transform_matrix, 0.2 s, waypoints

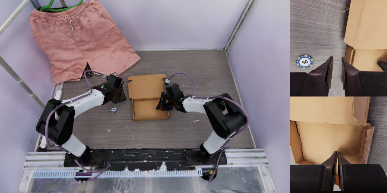R 284 -79 19, 43 47 -77, 7 -87 -49, 0. L 320 120 63, 53 -18 -83, 17 -94 31, 19. Camera -170 -9 944, 50 0 -87, -1 -100 -1
right matrix: 0.898 0.075 0.433 0.284 -0.156 -0.867 0.474 -0.079 0.411 -0.493 -0.767 0.019; gripper: 0.000
left matrix: 0.831 0.173 0.529 0.320 0.307 -0.935 -0.177 0.120 0.464 0.309 -0.830 0.063; gripper: 0.019

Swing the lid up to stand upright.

right matrix: 0.913 0.055 0.404 0.284 -0.135 -0.894 0.427 -0.081 0.385 -0.444 -0.809 0.028
left matrix: 0.865 0.076 0.496 0.362 0.355 -0.791 -0.498 0.128 0.355 0.607 -0.711 0.056; gripper: 0.020
